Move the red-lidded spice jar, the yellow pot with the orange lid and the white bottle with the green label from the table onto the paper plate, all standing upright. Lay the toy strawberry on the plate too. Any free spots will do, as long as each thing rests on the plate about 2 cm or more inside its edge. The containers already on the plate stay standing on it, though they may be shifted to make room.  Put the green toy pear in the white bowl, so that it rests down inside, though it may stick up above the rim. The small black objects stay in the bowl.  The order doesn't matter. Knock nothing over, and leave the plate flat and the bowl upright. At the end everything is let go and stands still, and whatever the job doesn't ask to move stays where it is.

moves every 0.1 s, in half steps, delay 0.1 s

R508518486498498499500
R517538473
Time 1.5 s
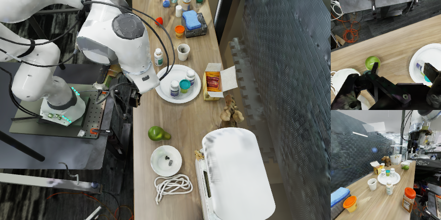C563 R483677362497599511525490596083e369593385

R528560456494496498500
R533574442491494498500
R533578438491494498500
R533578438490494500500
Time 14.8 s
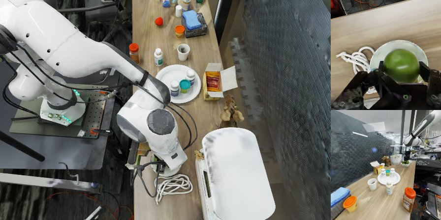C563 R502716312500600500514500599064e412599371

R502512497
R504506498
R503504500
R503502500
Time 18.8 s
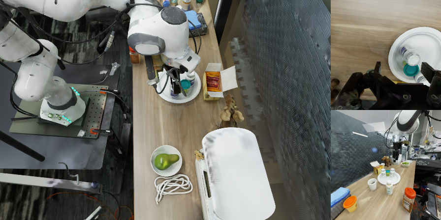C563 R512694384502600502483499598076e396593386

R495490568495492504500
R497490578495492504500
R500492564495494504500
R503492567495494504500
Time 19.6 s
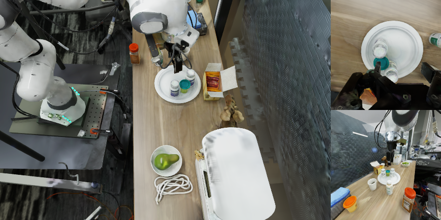C563 R513693408502600501472499596076e397593389

R515494571496492505500
R514494582496492505500
R510494567495494504500
R511494570495494504500
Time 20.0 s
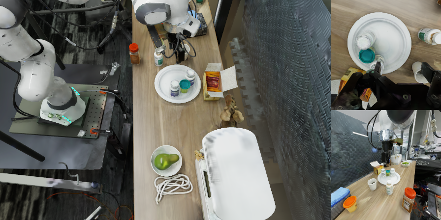C563 R514694420502600502466499594076e400594391

R512494571494492505500
R514494579494492505500
R513494564494494505500
R514496565492494504500
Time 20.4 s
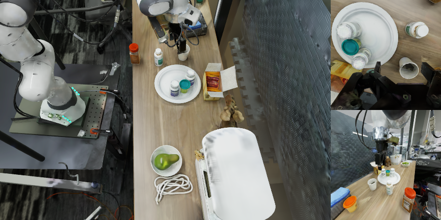C563 R515693432502600503461498592076e404595393

R516496566492492504500
R517494575492492504500
R515494561490494503500
R515494563490494503500
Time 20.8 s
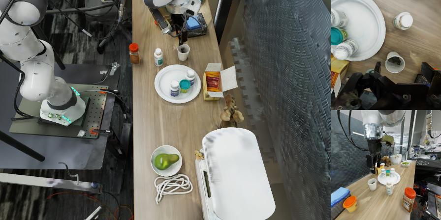C563 R517694445502600504456497590076e409596395

R516496566490494503500
R519496576490492503500
R518496560490494503500
R518496563490494503500
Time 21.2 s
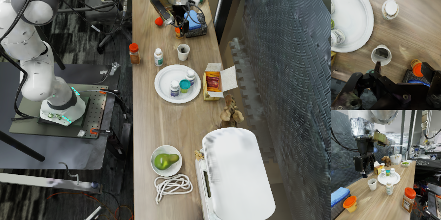C563 R518693457502600504452497588076e413599398

R520496567490494503500
R521496573490494503500
R519496561490496503500
R519496556490496503500
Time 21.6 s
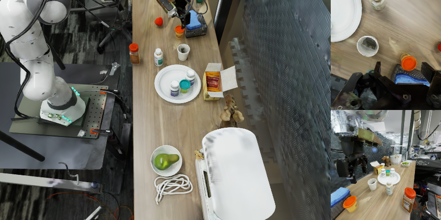C563 R519693468501600504448497585076e419602402

R518496546489498502500
R517496537490498500500
R516496532490500500500
R513496522490500500500
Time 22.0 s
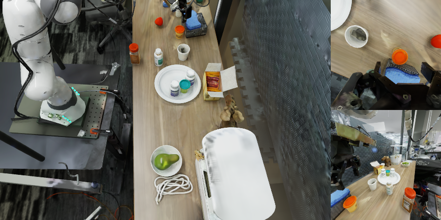C563 R520693477501600504445497583076e423605406

R513496517490500500500
R512496511490500500500
R510496510490502500500
R508496509490502500500
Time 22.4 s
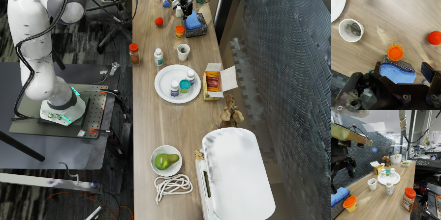C563 R521694482501600504443497582076e425607408

R508496509490502500500
R509496504490502500500
R508496499490502500500
R508496493490502500500
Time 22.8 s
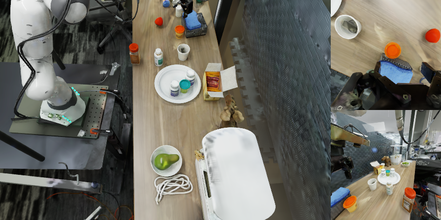C563 R521694484500600504443497582076e427608409

R506496489490504500500
R506496489490504500500
R504496488490504500500
R503496492490502500500
